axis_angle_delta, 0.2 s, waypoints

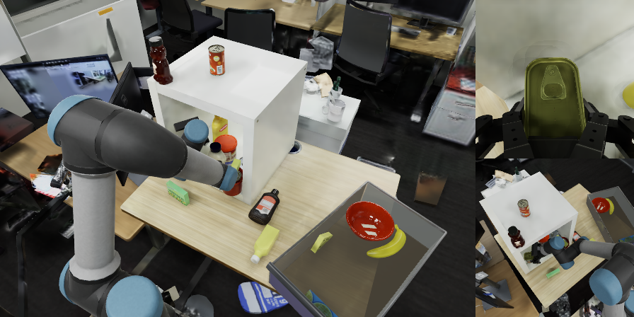R 589 250 104, 39 45 -80, 79 -61 4, 52. Camera -135 -339 975, 62 32 -71, 46 -89 0

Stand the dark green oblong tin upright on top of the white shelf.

rotation: 0.38 0.75 0.54 0.1; gripper: 1.2
